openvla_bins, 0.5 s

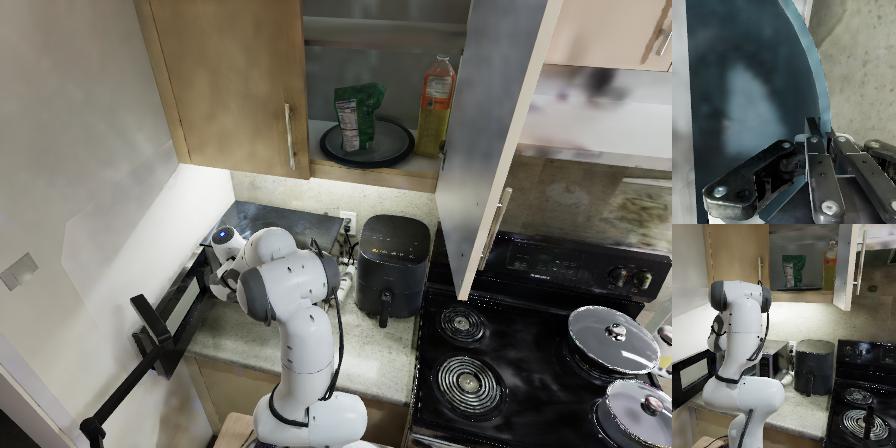R -320 220 1442, 2 55 83, -11 83 -54, 5. Camera 1236, 0 -79 -62

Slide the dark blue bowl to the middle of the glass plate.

123 118 114 141 132 129 88
